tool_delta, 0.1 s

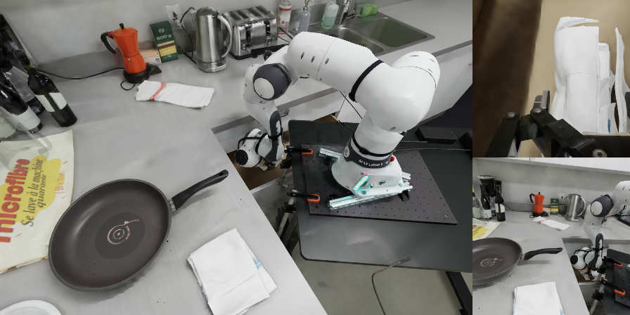R 187 1027 844, 49 68 55, 49 31 -81, 79. Camera 1100, 0 77 64, 100 0 0

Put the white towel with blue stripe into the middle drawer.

R502498496499499500501
